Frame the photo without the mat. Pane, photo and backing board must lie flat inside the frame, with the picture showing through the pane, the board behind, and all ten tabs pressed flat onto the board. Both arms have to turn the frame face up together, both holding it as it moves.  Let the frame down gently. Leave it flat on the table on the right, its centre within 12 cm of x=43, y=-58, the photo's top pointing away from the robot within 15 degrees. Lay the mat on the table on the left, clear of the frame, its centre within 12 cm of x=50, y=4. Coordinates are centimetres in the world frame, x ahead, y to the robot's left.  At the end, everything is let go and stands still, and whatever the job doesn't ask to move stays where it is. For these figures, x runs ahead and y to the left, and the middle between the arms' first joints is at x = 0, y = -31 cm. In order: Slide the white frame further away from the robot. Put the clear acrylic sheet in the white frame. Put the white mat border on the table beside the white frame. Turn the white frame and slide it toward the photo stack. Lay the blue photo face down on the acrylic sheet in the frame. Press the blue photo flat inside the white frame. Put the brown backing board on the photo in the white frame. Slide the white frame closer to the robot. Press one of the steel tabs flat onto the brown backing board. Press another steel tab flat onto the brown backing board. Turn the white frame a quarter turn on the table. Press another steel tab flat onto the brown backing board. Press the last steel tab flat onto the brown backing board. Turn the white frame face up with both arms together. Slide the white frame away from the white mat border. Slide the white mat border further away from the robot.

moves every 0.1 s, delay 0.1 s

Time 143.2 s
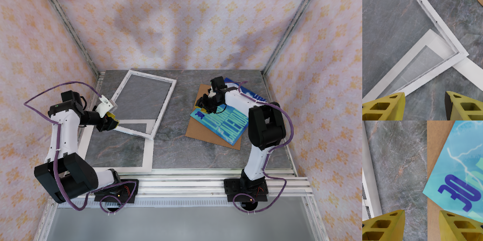C561 R529698382448583522578556473029 L427672351549578539565497424037

R576507475497501500500 L565523547498506508495
R575506475497502501500 L566520550500503508500
R573506475497504502500 L567514554504500507500
R572506474497505502500 L570509558507497505500
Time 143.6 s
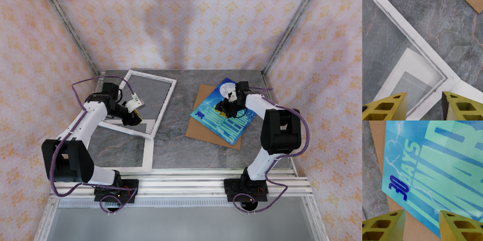C561 R556699378452584525577554467029 L451682359548584524552494415032

R571506474497506503500 L572509557509493503494
R571506475498507504500 L574510557509491501494
R567509478499508504500 L575510556510488499494
R562512481499510504500 L576509557510486498500
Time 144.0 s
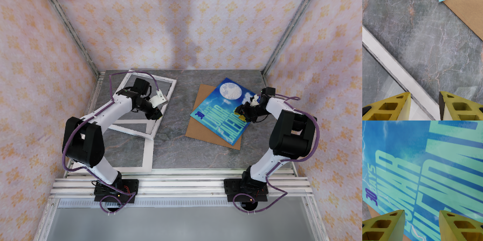C561 R583700373456584533572554457029 L474689370544586525552498414026

R546522481497509505500 L577509556511484496500
R533532481495509507500 L579509556511482494500
R515531484494505507500 L579510555510480492500
R503523490496502507500 L579511553510479491500
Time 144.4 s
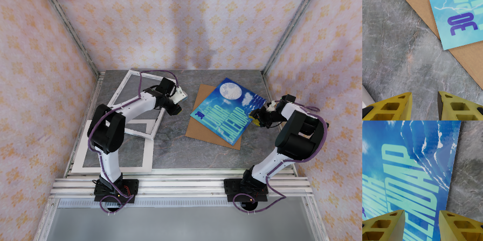C561 R600704368461584538565554447029 L498695382542585533560501420024

R498512496499499505500 L578512550509480490500
R497509498499499504500 L576513545509481490500
R496509497499499504500 L570516540507487492500
R496510497498499505500 L564519535506491494500
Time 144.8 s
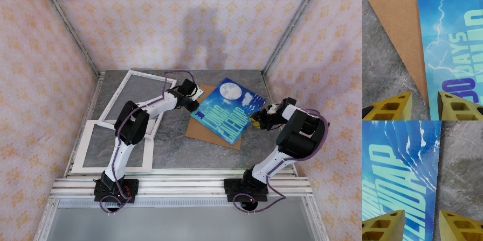C561 R601706367460584537564554445029 L522702393542580542571500429024

R497509496498499504500 L555520532506496495500
R498507497498499503500 L545525526505498497500
R499502498 L527522515503499500500
L514517507
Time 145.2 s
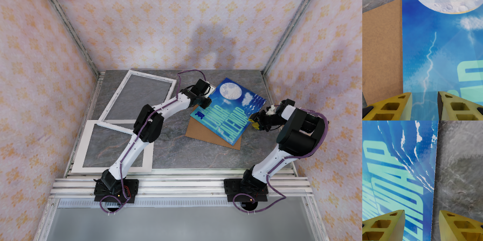C561 R600708367457583536563556445029 L539706403547575547572498431024

L506510501
L506505503
L507504504503498500500
L507505503503498500500
